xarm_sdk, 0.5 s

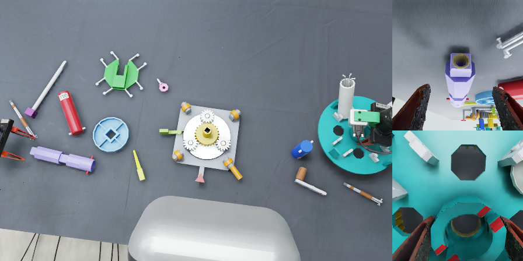R 453 -399 97, -3 24 -97, 100 -5 -4, 55. L 324 515 56, -8 -57 -82, 99 -14 0, 56. Camera 159 23 1027, 26 3 -96, 10 -99 0
right.set_servo_cartesian([453.3, -398.7, 97.1, -177.5, -14.0, 86.8])
right.set_gripper_position(565)
left.set_servo_cartesian([324.2, 515.1, 56.4, -179.7, 35.4, 82.1])
left.set_gripper_position(570)

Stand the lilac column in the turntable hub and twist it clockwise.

right.set_servo_cartesian([458.3, -381.4, 151.0, -179.8, -14.7, 87.3])
right.set_gripper_position(419)
left.set_servo_cartesian([324.1, 515.2, 56.4, -179.7, 35.3, 82.2])
left.set_gripper_position(581)
